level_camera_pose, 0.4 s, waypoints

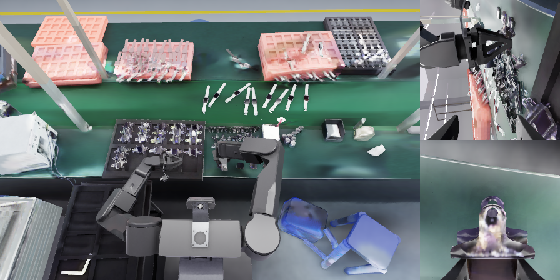R 45 1295 542, -2 99 -10, -99 -3 -12, 36. L -188 1211 513, 97 19 16, -19 98 -3, 45. Camera 1352, -2 88 47, 100 2 0
R511824386498599490401497488036 L453803378597519516481598497045

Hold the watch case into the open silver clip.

R510831384502599486401500485026 L453803378597519516482598497046
